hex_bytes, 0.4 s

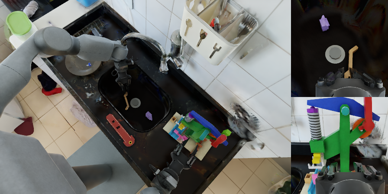R 208 795 74, 62 34 71, 75 0 -66, 44. L -119 1020 399, 10 86 -50, -92 -11 -37, 16. Camera 1080, 0 94 34, 100 0 0

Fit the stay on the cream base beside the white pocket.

8008008008008008007E677584D81F80E7708A0D5B
